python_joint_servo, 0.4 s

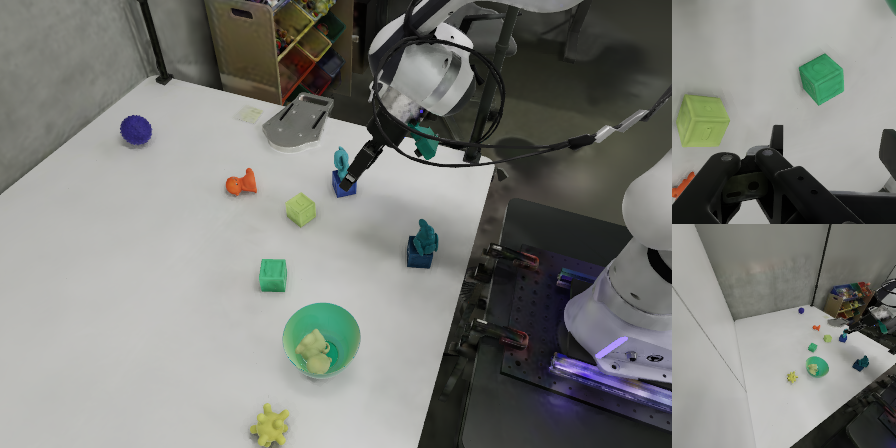R joints -56 18 37 -136 58 153 -70, 534 -97 227, 40 45 -80, -6 88 47, 67. Camera 312 545 889, 24 -61 -76, -93 -36 0
arm.servo_j([-0.973, 0.319, 0.652, -2.376, 1.019, 2.665, -1.218])
arm.gripper.move(0.067)

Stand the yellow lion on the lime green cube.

arm.servo_j([-0.849, 0.200, 0.712, -2.504, 1.093, 2.813, -0.985])
arm.gripper.move(0.068)
